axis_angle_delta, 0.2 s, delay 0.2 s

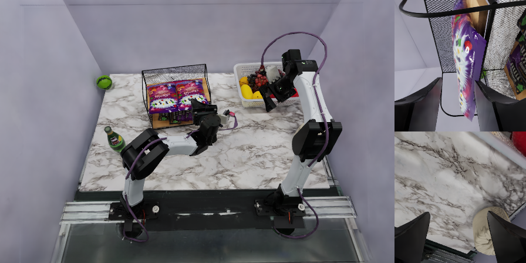R 395 -302 201, 29 16 -94, 56 -82 3, 79. L 403 46 196, 99 12 -7, -8 0 -100, 43. Camera -180 47 954, 51 -1 -86, -2 -100 0

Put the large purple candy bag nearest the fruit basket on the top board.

right position: 0.0 0.0 0.0; rotation: -0.01 -1.00 -0.01 0.1; gripper: 8.0
left position: -1.1 -0.3 -1.5; rotation: -0.08 0.66 -0.75 1.4; gripper: 4.4
